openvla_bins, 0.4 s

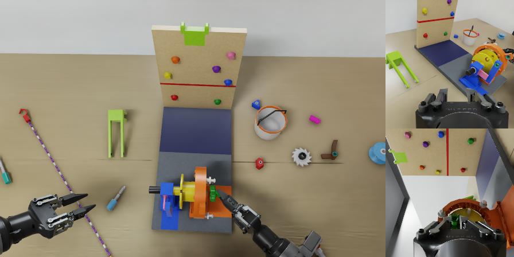R 68 161 798, -69 -65 32, 1 44 90, 16. L -245 169 747, 68 -18 71, 67 55 -50, 36. Camera 913, 0 -45 -90

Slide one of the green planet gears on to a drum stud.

127 127 128 128 128 128 0 128 128 128 128 128 128 89
